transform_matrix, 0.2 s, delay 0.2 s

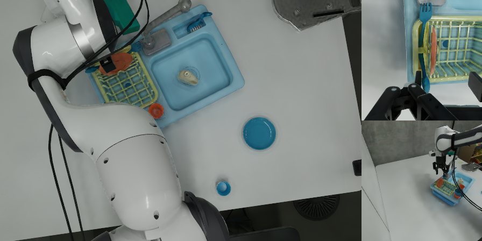R 723 114 202, -18 -2 -98, -94 -29 18, 67. Camera 459 -38 1154, 7 -1 -100, -17 -99 0
matrix: 0.290 -0.940 -0.180 0.723 -0.956 -0.291 -0.025 0.114 -0.029 0.179 -0.983 0.202; gripper: 0.067

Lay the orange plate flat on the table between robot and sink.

matrix: 0.293 -0.940 -0.178 0.726 -0.956 -0.288 -0.050 0.107 -0.004 0.185 -0.983 0.191; gripper: 0.068
